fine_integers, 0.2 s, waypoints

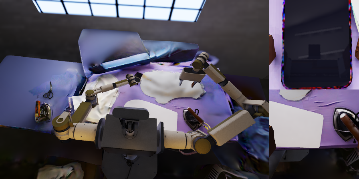R 425 -381 406, -2 1 -100, -4 -100 -1, 84. L 675 9 20, 44 -15 -89, -31 -95 0, 84. Camera -168 -22 1323, 49 2 -87, 8 -100 2
42495,-38092,40619,-31345,606,342,8400,67500,860,1983,29400,-4683,7168,8365

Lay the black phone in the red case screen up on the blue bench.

42495,-38092,40619,-31345,606,371,8400,67474,861,1803,29415,-4682,7195,8400
